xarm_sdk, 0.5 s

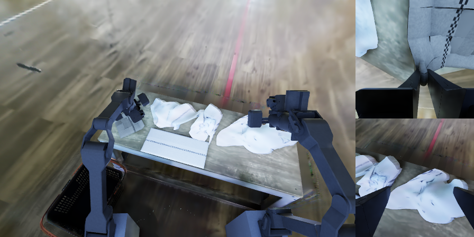R 357 -303 263, 75 3 -66, 3 -100 -1, 86. L 553 270 81, 53 9 -84, -46 86 -20, 7. Camera -101 67 822, 62 -4 -78, -3 -100 3
right.set_servo_cartesian([357.2, -302.8, 263.1, -179.2, -48.4, 1.3])
right.set_gripper_position(849)
left.set_servo_cartesian([552.7, 269.6, 80.7, -166.4, 29.8, -144.9])
left.set_gripper_position(70)

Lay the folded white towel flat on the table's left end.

right.set_servo_cartesian([357.2, -302.9, 263.2, -179.2, -48.5, 1.2])
right.set_gripper_position(850)
left.set_servo_cartesian([573.4, 262.7, 24.0, -167.5, 19.6, -150.2])
left.set_gripper_position(0)
